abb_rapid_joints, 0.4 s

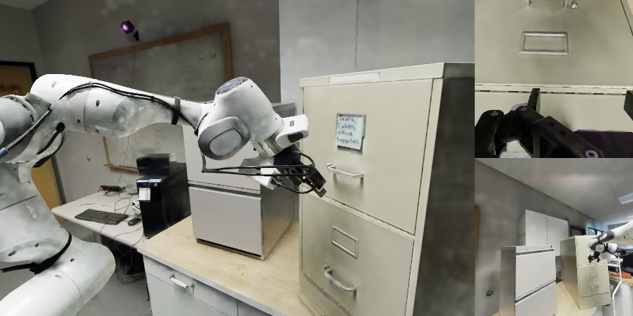R joints -71 -23 29 -128 28 143 -27, 469 -360 487, 53 -32 -79, 51 86 0, 83. Camera -165 -571 738, 80 55 -24, 56 -83 -5
MoveAbsJ [-71.4,-23.5,29.3,-127.9,28.2,142.5,-27.1], vmax, fine, tool0;
g_MoveTo 83.2;

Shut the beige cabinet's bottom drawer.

Stop;
